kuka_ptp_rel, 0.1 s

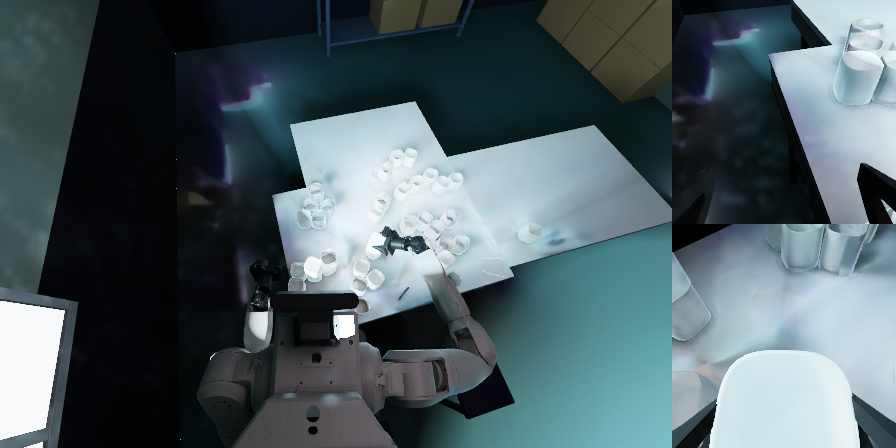R joints -1 -51 16 100 -22 -20 50, 535 -251 169, 35 73 -58, 90 -44 -1, 71. L joints -32 5 3 -126 5 26 -1, 437 258 176, 93 2 -37, 2 -100 -2, 89. Camera 57 -33 1348, 43 -2 -90, -1 -100 1

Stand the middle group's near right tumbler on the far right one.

R: PTP_REL {A1 -0.03, A2 0.00, A3 -0.01, A4 0.09, A5 -0.18, A6 -0.28, A7 0.05}
R: GRIP(64.3)
